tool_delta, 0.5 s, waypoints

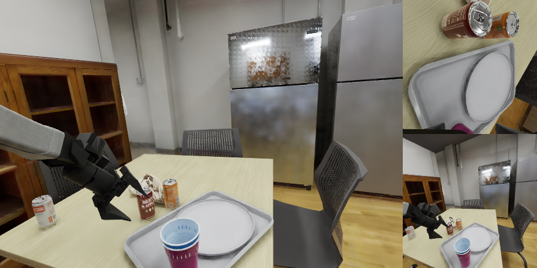R -204 305 486, 46 77 45, 66 -63 40, 72. Camera 452, -2 23 97, 100 8 0

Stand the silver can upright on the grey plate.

R664419403538539525502
